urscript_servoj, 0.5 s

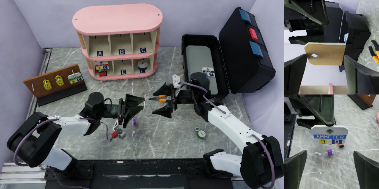R joints 20 68 40 3 -64 -21, 228 -60 219, 6 98 -17, 100 -7 0, 80. L joints -35 83 24 53 58 92, 223 -7 206, -6 -100 -2, -2 2 -100, 63. Camera -185 13 961, 52 -3 -85, -2 -100 2
servoj([0.3539, 1.1846, 0.7012, 0.0498, -1.1101, -0.3693]) # right
rq_move(20) # right
servoj([-0.6136, 1.4427, 0.4271, 0.9276, 1.0159, 1.5995]) # left
rq_move(71) # left

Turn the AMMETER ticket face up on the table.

servoj([0.4303, 1.2493, 0.6406, 0.2977, -1.0284, -0.2475]) # right
rq_move(189) # left
